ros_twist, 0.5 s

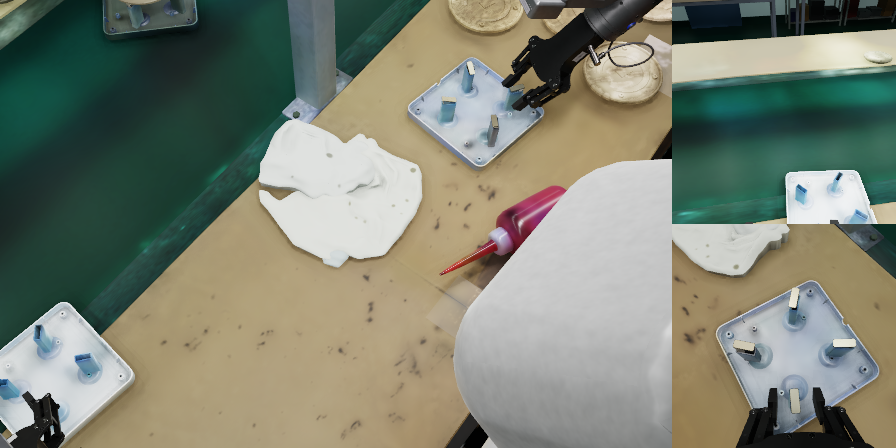R 330 -534 44, 38 48 -79, 78 -62 -1, 33. L 474 224 159, 82 -11 -56, -14 -99 -2, 70. Camera 78 202 962, 30 -39 -87, -79 -61 0

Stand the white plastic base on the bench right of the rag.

right_twist: {linear: {x: -0.035, y: -0.037, z: 0.055}, angular: {x: -0.02, y: 0.03, z: 0.01}}
right_gripper: {position: 0.040}
left_twist: {linear: {x: 0.000, y: 0.000, z: 0.000}, angular: {x: 0.00, y: 0.00, z: 0.00}}
left_gripper: {position: 0.070}
